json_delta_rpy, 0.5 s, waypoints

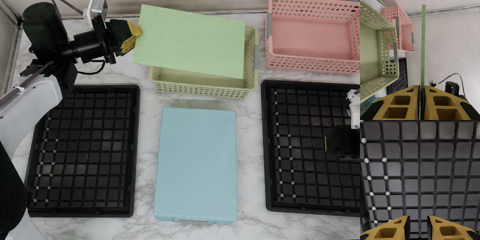R 263 -322 130, 16 -1 -99, -6 -100 0, 18. L 513 123 222, 34 -94 -10, -9 -13 99, 3. Camera 145 32 694, 32 0 -95, -3 -100 -1

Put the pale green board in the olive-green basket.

{"right": {"position": {"x": 0.2, "y": 0.0, "z": -0.2}}, "left": {"position": {"x": 55.7, "y": 6.6, "z": -53.7}, "rotation": {"roll": 8.5, "pitch": 3.4, "yaw": 0.9}, "grip": 0.00}}
